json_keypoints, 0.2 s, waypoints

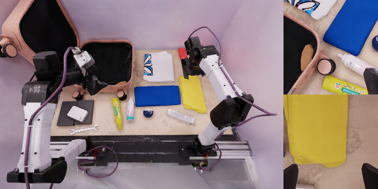R 364 -291 213, 40 -32 -86, 0 -94 35, 70. L 251 187 362, 55 -76 -36, -83 -55 -11, 90. Camera -111 11 858, 48 0 -88, 0 -100 0
{"right": {"points": [316.1, -252.4, 315.6, 364.6, -248.4, 197.1, 364.3, -332.6, 228.1]}, "left": {"points": [185.2, 277.9, 404.8, 205.3, 156.9, 356.0, 296.5, 217.3, 367.7]}}

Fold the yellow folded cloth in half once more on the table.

{"right": {"points": [320.3, -251.5, 313.4, 368.2, -246.8, 194.5, 368.2, -331.6, 225.5]}, "left": {"points": [185.2, 277.9, 404.9, 205.3, 156.8, 356.2, 296.5, 217.3, 367.9]}}
